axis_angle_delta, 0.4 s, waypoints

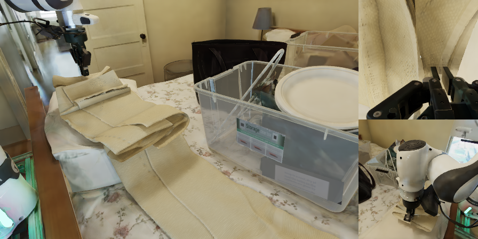R 324 364 269, -1 -1 -100, -21 98 0, 12. Camera 185 -547 539, 45 74 -51, 84 -54 -4

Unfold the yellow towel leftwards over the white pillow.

position: -0.1 7.2 0.0; rotation: 0.11 -0.15 0.98 1.8; gripper: 0.0
